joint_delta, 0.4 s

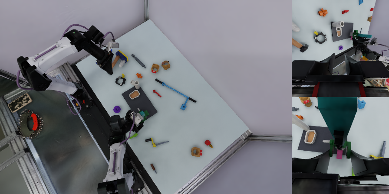R joints 65 85 36 0 49 43, 236 -63 74, 87 7 -49, 7 -100 -1, 68. L joints 10 78 71 -65 39 -1, 261 244 211, 36 -59 -72, -5 -79 62, 35. Camera 217 -169 955, 15 21 -97, 81 -59 0

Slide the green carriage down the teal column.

R501504503490498508465 L500500500500500500499
